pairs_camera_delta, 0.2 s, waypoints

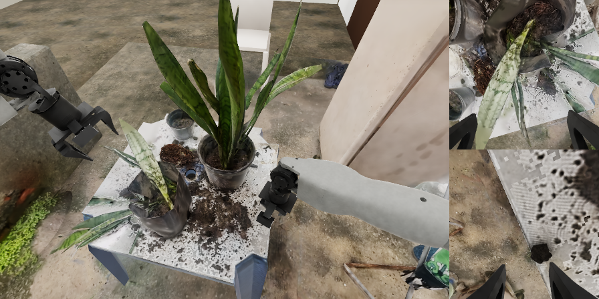R 164 200 738, 1 67 74, -83 -40 38, 39. L -307 -13 554, 33 56 76, -62 74 -27, 84. Base. Camera 743, 0 -65 -76

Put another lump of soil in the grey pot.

R: position x=+2 y=-1 z=+2 rotation rx=+0.1 ry=+0.6 rz=+0.4 grip=+1 | L: position x=+0 y=+0 z=+0 rotation rx=+0.0 ry=-0.1 rz=+0.0 grip=+1 | base forward=+0 left=+0 turn_left=+0.0
